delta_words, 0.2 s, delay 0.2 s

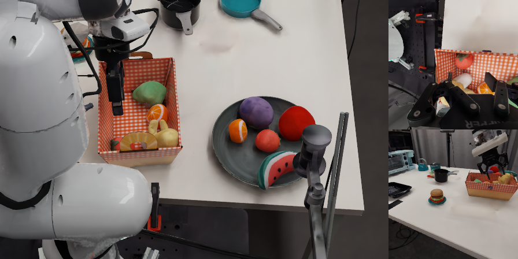R -165 981 765, 4 90 -44, -7 44 90, 70. Camera 1107, 0 81 58, 100 0 0

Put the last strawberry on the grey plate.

R right 3 down 72 near 31 tipaway 1 close 1
